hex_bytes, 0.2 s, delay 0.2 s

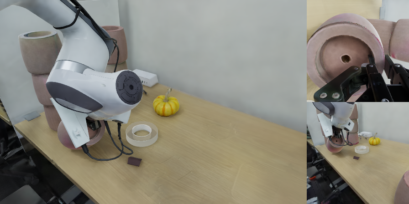R -243 380 544, -59 58 57, -42 -82 40, 20. Camera 556, 0 52 85, 100 0 0

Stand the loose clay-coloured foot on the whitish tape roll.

7FF7FC8047FE80E7FDFF9
